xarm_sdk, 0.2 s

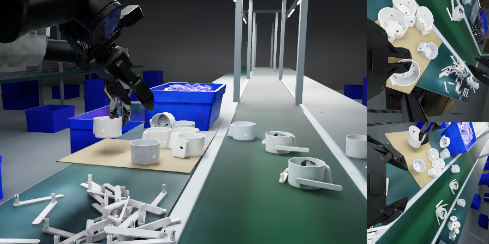R 325 65 186, 35 49 -79, 78 -63 -5, 92. L 182 303 100, 26 -56 -79, -88 -47 4, 7. Camera 592 -801 319, -18 97 -18, 98 19 0
right.set_servo_cartesian([325.4, 64.7, 185.6, -176.6, -37.2, 48.9])
right.set_gripper_position(847)
left.set_servo_cartesian([182.4, 303.1, 100.2, 176.8, -37.8, -60.1])
left.set_gripper_position(60)

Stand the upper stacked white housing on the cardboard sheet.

left.set_servo_cartesian([181.7, 302.9, 87.1, 176.8, -37.9, -59.9])
left.set_gripper_position(0)
